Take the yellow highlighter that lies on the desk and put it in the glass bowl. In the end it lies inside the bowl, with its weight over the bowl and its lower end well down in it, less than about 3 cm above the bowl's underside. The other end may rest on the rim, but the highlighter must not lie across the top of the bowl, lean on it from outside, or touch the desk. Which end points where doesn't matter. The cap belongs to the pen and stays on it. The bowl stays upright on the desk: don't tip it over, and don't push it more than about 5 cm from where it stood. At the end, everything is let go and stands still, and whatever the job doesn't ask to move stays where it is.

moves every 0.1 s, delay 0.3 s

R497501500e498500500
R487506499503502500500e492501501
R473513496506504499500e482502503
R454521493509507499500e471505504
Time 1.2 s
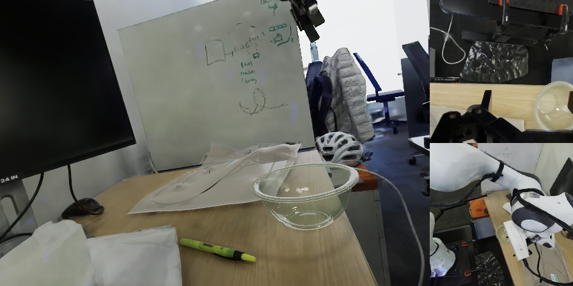C510 R565485412524594473478478405088e642383364

R438530488512510499500e458508504
R423537482514512500500e447512504
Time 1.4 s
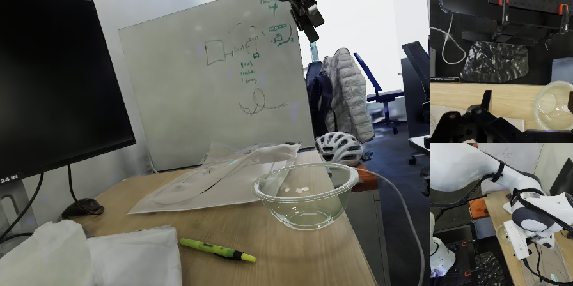C510 R564485411523594474478479405088e641384364

R412544474515514501500e439516502
R404550465515515503500e433521498
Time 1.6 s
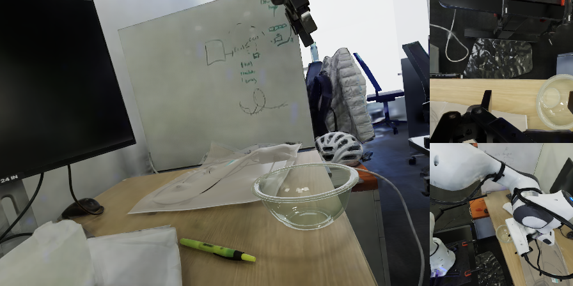C510 R558488410523595478475484405088e638384364

R401555455514516504500e429526493
R402559446513517506500e429530489
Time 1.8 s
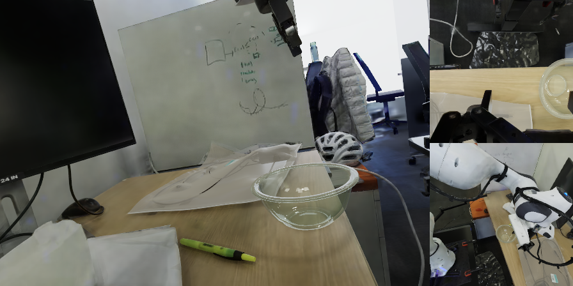C510 R548494406521596483470490405088e632385364

R406562437510518507500e431534485
R413563430508518508500e435537481
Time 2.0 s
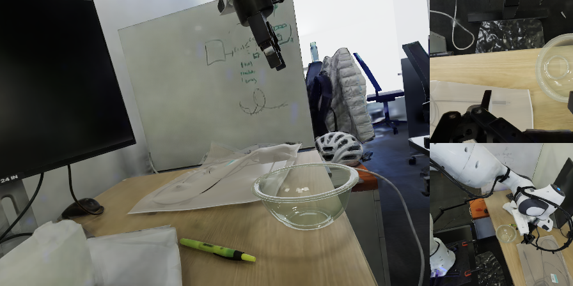C510 R535501400519598490463497407088e623388364

R421561426506517509500e441538478
R431558426504516509500e448538476
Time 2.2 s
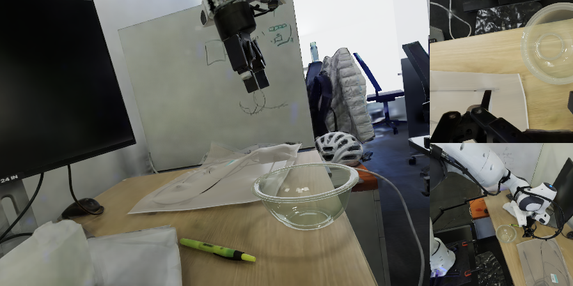C510 R521510391515599495456502410088e614391362

R442552430502515509500e456536476
R453544438501513508500e464533479
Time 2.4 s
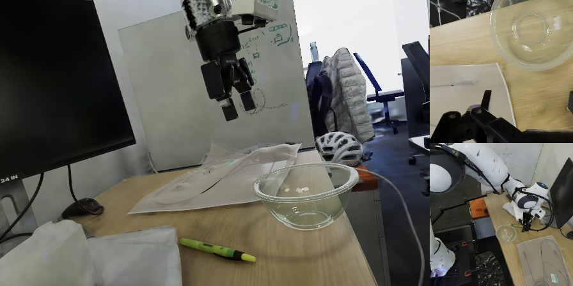C510 R512518383512599498451504413088e607395360

R463534451500511506500e473527483
R473522468500508505500e481520488
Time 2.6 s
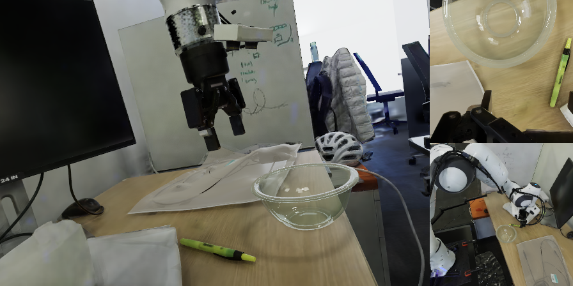C510 R503527371508600500444504417088e599400356

R480510485500506503500e489512494
R486502495500504503500
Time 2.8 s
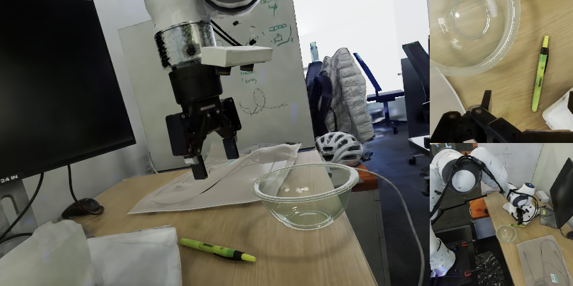C510 R495536358503600501438502421088e593405352

R489498500499503502500
R491497500
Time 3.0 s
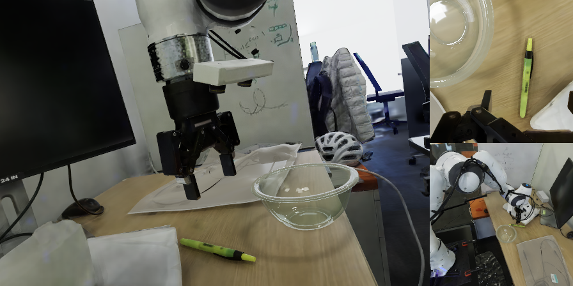C510 R493540352502600501436502423088e590408350

R492498500
R493498500
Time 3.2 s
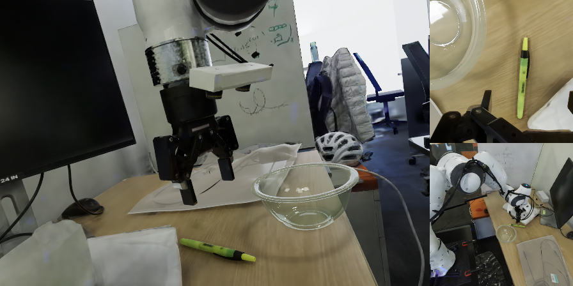C510 R492541352501600501435501424088e590409350

R494499499
R496500499
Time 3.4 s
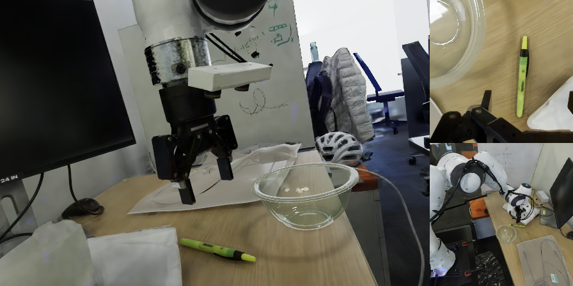C510 R491541352501600501435501424088e590409350

R497501499
R499502499
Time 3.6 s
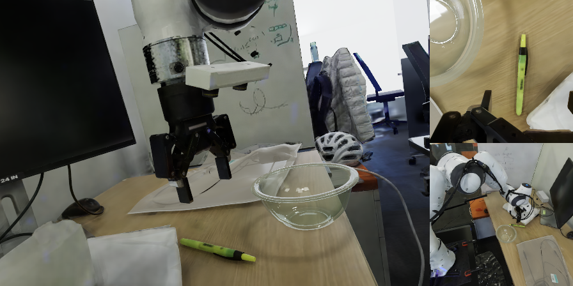C510 R490540352500600501434500425088e590409350

R500501500
hold
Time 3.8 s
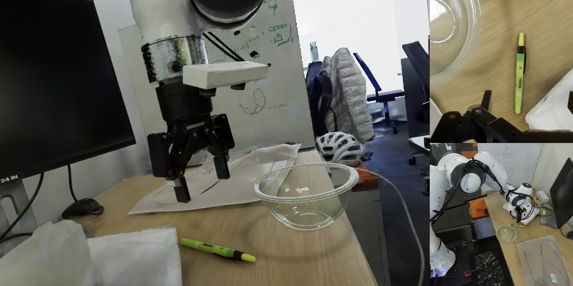C510 R490540352500600500434500425088e589409350

hold
hold
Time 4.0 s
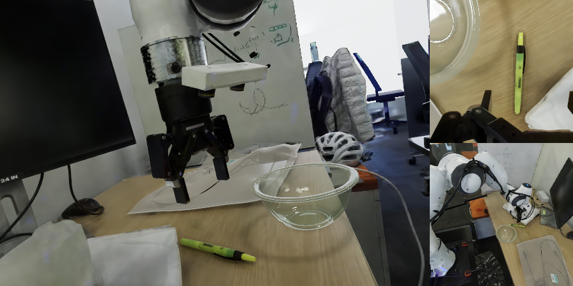C510 R490540352500600500433500425088e589409350

hold
R496513503500499500460
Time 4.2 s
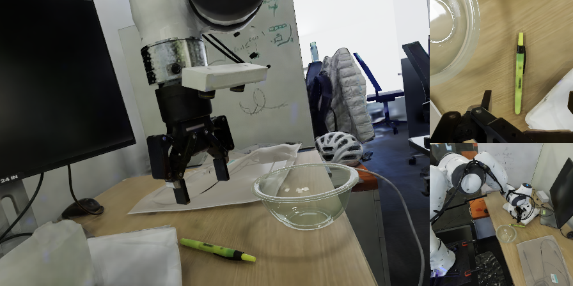C510 R490540352500600500433500425088e589410350

R492527507500499500460
R492528508500499500461
R491536508500499500471
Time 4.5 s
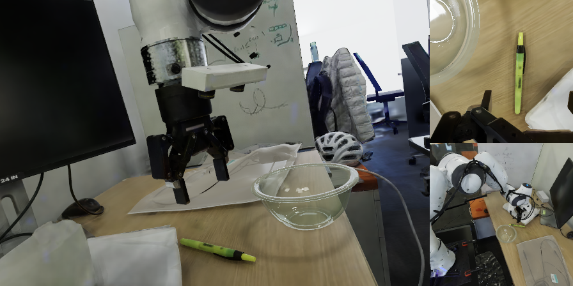C510 R489541352500600500433500425087e589410350

R490536507500498500481
R490534506500498500491
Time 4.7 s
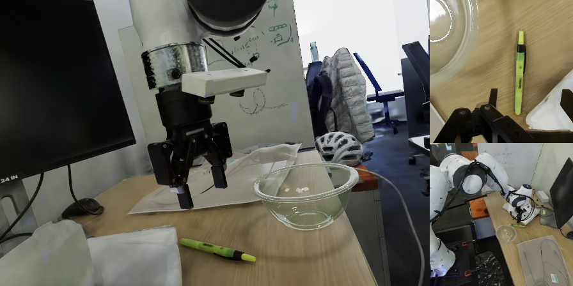C510 R489543353499600500433500426071e588411351

R492524504
R493521502
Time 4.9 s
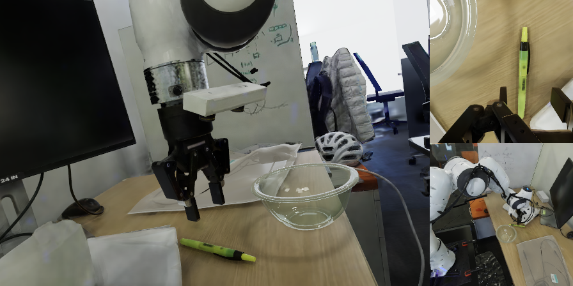C510 R488548354500600500433500426051e585414351

R494517501
R496515501
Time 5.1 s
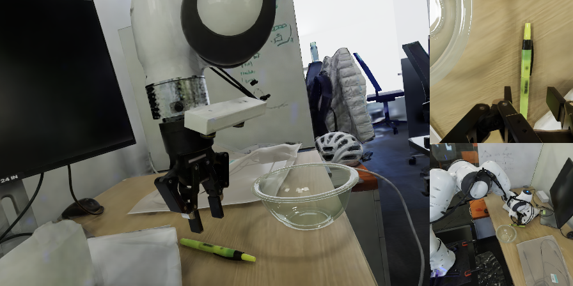C510 R487554355500600500432500426046e583417351

R497514501
R497513501
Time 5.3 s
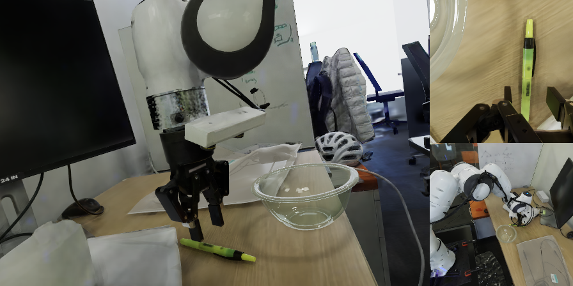C510 R487556355500600501432500426046e581419351

R497511501
R497510501
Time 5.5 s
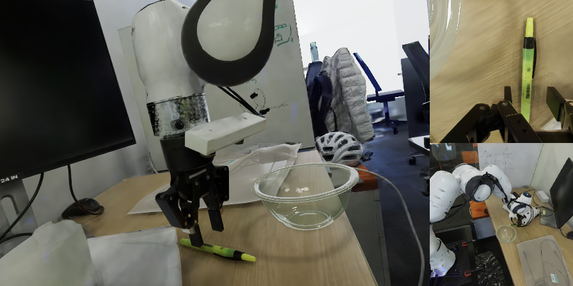C510 R486559355500600501432500426046e580421351

R498510500
R498509500
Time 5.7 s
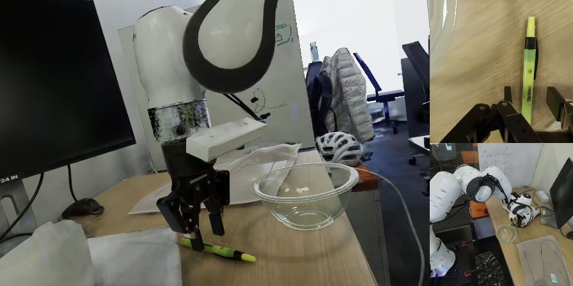C510 R486561355500600501432500426046e579423351

R499507500
R499504501
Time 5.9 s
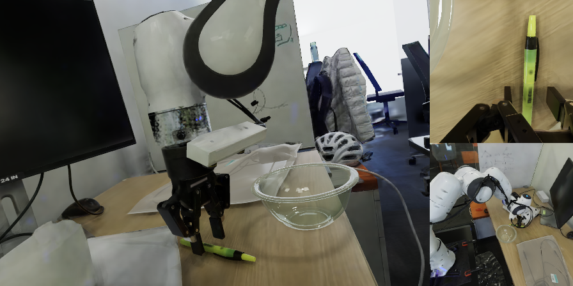C510 R486562356500600501432500426046e579423351

R499502501
hold
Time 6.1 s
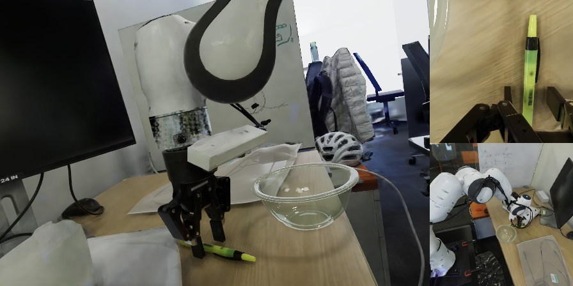C510 R486563355500600500432500426046e578424351

hold
hold
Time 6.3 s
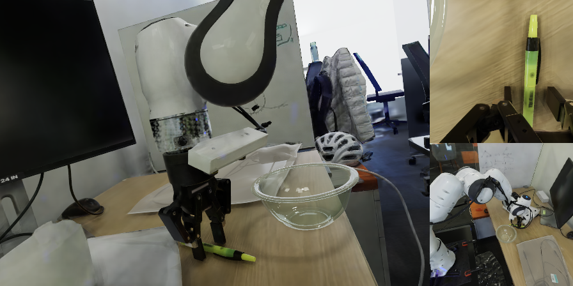C510 R486564355500600501432500426046e578425351

hold
hold
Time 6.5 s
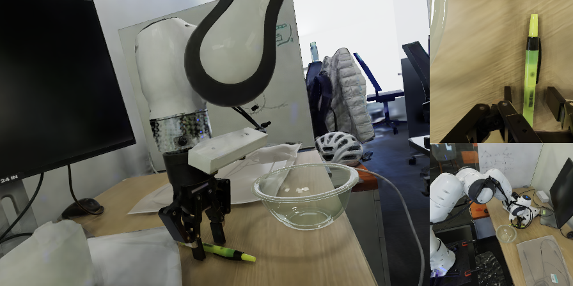C510 R486564356500600500433500426046e578425351

hold
hold
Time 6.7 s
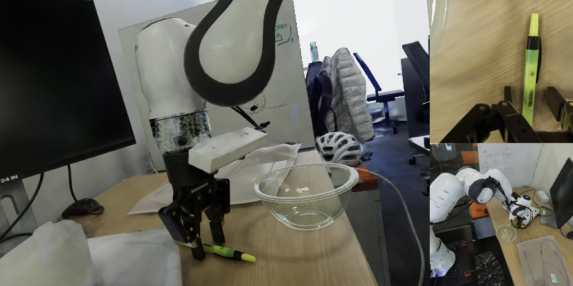C510 R486564356500600500434500425046e578425351

hold
R500500500500500500460
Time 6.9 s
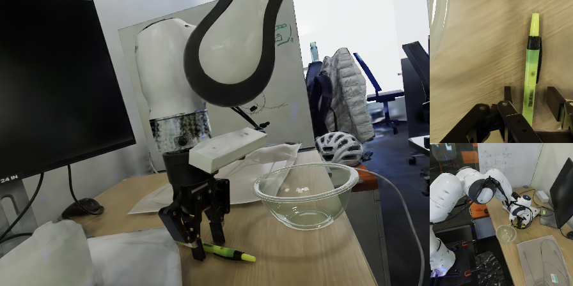C510 R486564356500600500434500425046e578425352

R500500500500500500460
R500500500500500500460
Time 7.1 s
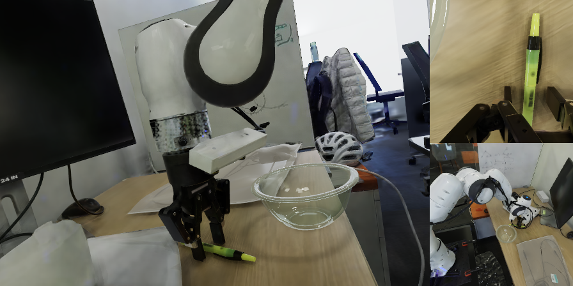C510 R486564356500600500434500425046e578425352

R500500500500500500467
R501501499500500500477
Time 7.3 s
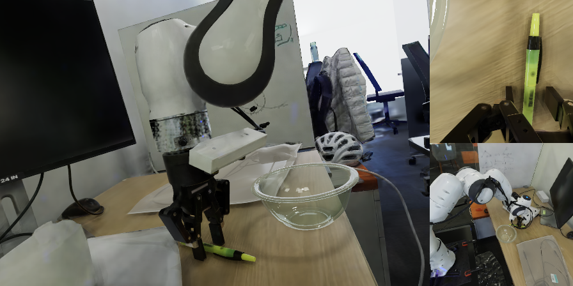C510 R486564356499600500434500425039e578425352

R502501499500500500487
R501501499500500500489
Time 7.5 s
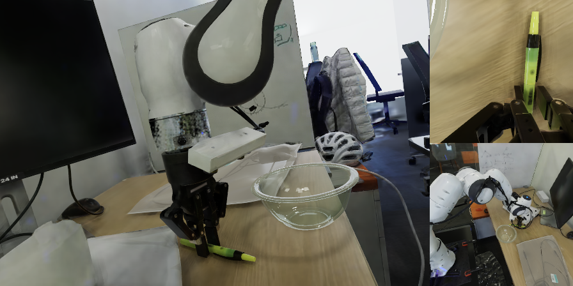C510 R485564356499600500434500425019e578425352

R501501499500500500489
R501501499500500500489
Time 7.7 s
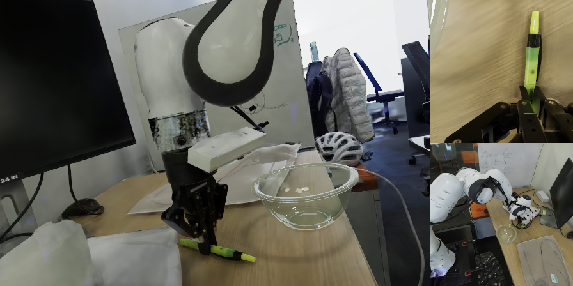C510 R485564356499600500434500425012e578425352

R501501499
R502501499
R502501499
R502501500
R505492500
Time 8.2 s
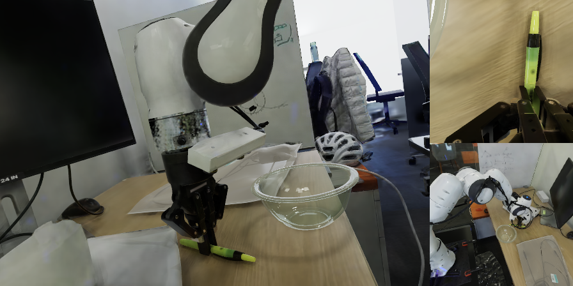C510 R485564356499600500434499425012e578425352

R509483500
R516465501501500500490
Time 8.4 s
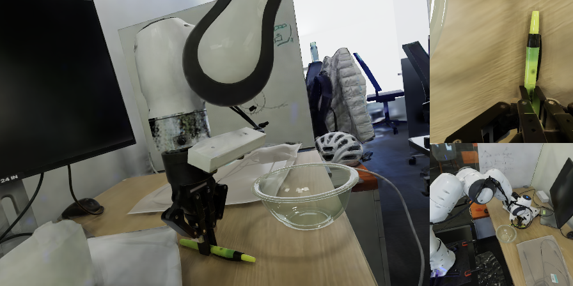C510 R485564356499600500434499425012e578425352

R524447502502500501490
R532431505505500505490
R539422509508500508490
R537438509508500506490
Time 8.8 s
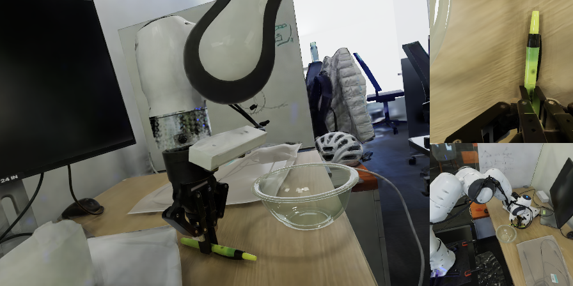C510 R486562355499600500434499425012e579423351

R545442513509501507490
R549445518510501509490
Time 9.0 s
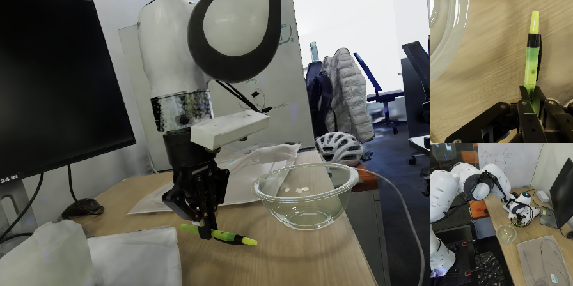C510 R487555356496600501434498425012e583417351

R556445525511501511490
R562444528511501511490
